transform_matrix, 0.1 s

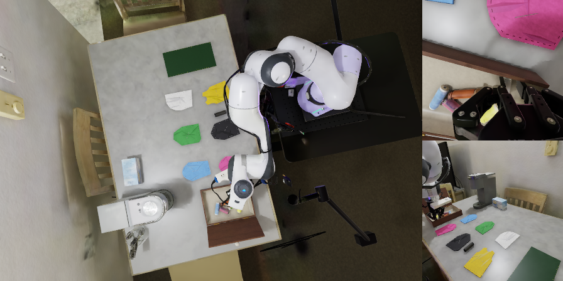R 462 346 32, -4 7 -100, -98 -22 2, 28. Camera 574 223 1414, -2 -10 -99, -97 23 0
matrix: 0.214 -0.976 -0.039 0.462 -0.974 -0.217 0.067 0.346 -0.074 0.024 -0.997 0.032; gripper: 0.028

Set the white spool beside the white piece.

matrix: 0.217 -0.976 -0.034 0.463 -0.971 -0.219 0.093 0.361 -0.098 0.012 -0.995 0.022
